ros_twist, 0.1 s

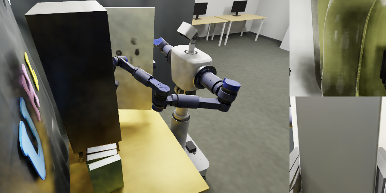R 270 -124 496, 21 96 16, 98 -21 0, 31. L 649 -12 400, 37 -18 -91, -89 21 -40, 48. Camera 707 1007 1071, -28 -78 -56, -94 34 0

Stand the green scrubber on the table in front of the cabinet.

right_twist: {linear: {x: 0.000, y: 0.000, z: 0.000}, angular: {x: 0.00, y: 0.00, z: 0.00}}
right_gripper: {position: 0.000}
left_twist: {linear: {x: 0.006, y: -0.008, z: -0.020}, angular: {x: 0.00, y: 0.00, z: 0.00}}
left_gripper: {position: 0.046}
